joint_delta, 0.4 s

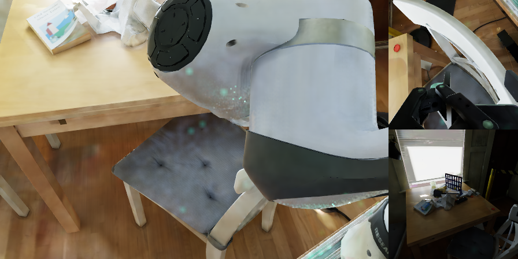R joints 14 -36 33 -166 -15 112 -8, 234 66 223, 7 -62 -78, -80 43 -41, 71. Camera 8 388 651, 53 -34 -77, -54 -84 0

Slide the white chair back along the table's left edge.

R540665587555504571469499
